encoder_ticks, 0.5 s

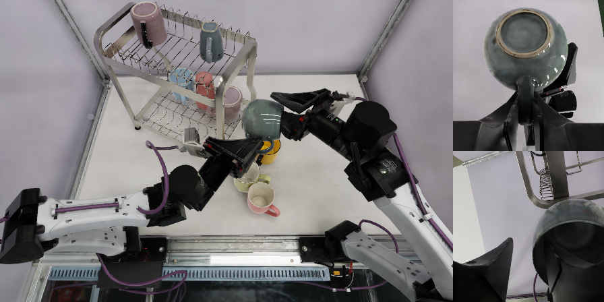R joints 27 49 55 -9 -16 105, 240 -94 414, 74 68 -3, -20 18 -96, 39. L joints -75 67 42 33 -38 -89, 177 -53 359, 80 -59 12, -5 13 99, 15. Camera -126 2 848, 50 2 -87, 0 -100 -2
2360,2603,2676,1948,1868,3240,39,1196,2813,2531,2422,1617,1030,15

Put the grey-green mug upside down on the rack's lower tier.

2137,2544,2681,1839,1586,3181,40,1142,2707,2429,2489,1471,1134,0
